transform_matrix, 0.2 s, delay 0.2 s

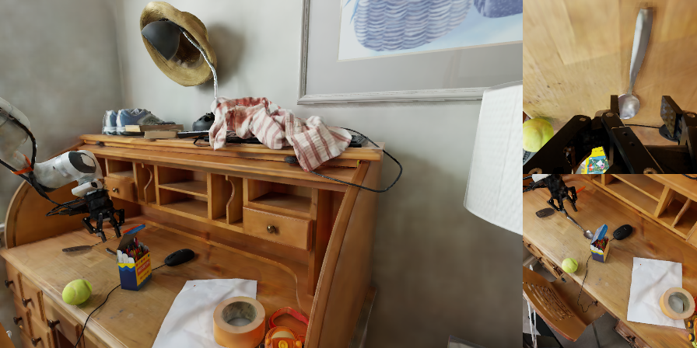R 583 288 72, 0 -58 -81, 100 1 -1, 45. Camera 246 -671 478, 77 61 -20, 63 -78 0
matrix: -0.013 1.000 -0.001 0.583 0.814 0.010 -0.581 0.288 -0.581 -0.009 -0.814 0.072; gripper: 0.045

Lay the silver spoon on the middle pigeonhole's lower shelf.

matrix: -0.002 1.000 0.000 0.585 0.812 0.001 -0.584 0.302 -0.584 -0.001 -0.812 0.047; gripper: 0.046
